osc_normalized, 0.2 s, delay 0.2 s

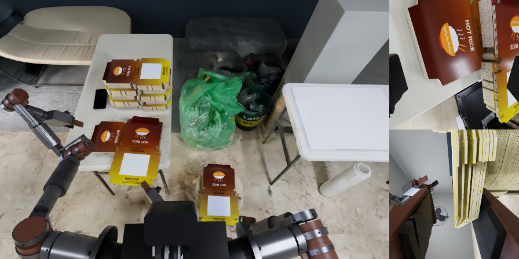R 296 173 85, 78 62 0, -1 1 -100, 27. L 574 524 208, 20 -54 -81, -25 -83 50, 72. Camera -89 -33 1169, 55 -4 -84, -3 -100 2

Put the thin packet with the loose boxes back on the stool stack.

[0.009, 0.001, -0.008, -0.009, -0.002, 0.000, 1.00, 0.000, 0.000, 0.000, 0.000, 0.000, 0.000, -1.00]
